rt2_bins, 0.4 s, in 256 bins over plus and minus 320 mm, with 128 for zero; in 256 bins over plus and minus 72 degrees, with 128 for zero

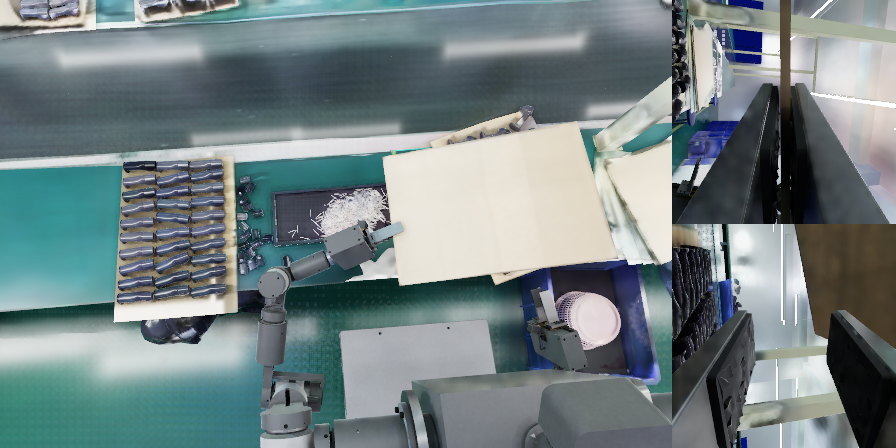R 244 -209 107, 95 21 25, -25 0 97, 31. L 412 130 190, 28 -94 21, 5 23 97, 3. Camera 168 293 1139, 27 -2 -96, -8 -100 0

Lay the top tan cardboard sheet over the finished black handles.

0 128 128 128 128 128 128 168 132 178 116 127 138 153 255
